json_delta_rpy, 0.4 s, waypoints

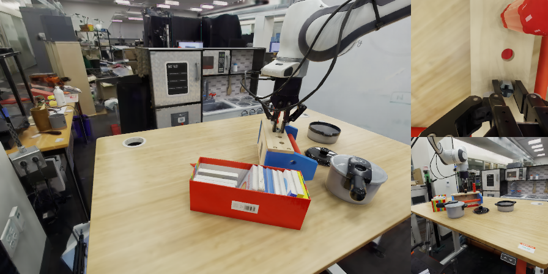R 637 127 132, 0 0 -100, -65 -76 0, 22. Camera 249 639 392, 77 -46 -45, -51 -86 2

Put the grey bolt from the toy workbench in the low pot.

{"arm": {"position": {"x": -0.3, "y": 0.1, "z": 16.0}, "grip": 0.00}}
